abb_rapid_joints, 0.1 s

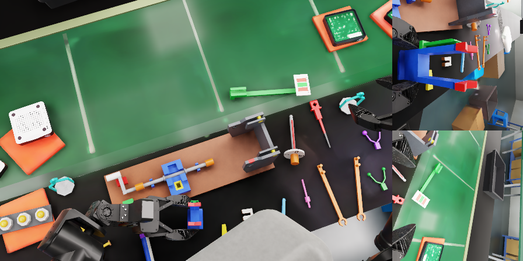R joints 3 -7 -47 -129 30 48 93, 377 -444 242, 76 32 -57, 37 -93 -4, 92. L joints -13 44 -48 -97 9 -4 -61, 241 9 61, -28 -83 -49, -95 31 1, 52. Camera 153 38 1142, 28 -9 -96, -32 -95 0
T_ROB_R: MoveAbsJ [3.2,-6.8,-47.3,-128.6,30.5,48.2,92.5], vmax, fine, tool0;
T_ROB_R: g_MoveTo 92.4;
T_ROB_L: MoveAbsJ [-12.8,43.7,-48.1,-96.6,9.0,-4.3,-60.9], vmax, fine, tool0;
T_ROB_L: g_MoveTo 52.0;

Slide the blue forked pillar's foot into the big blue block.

T_ROB_L: MoveAbsJ [-7.2,45.0,-39.3,-103.6,12.8,6.3,-51.1], vmax, fine, tool0;
T_ROB_L: g_MoveTo 38.1;
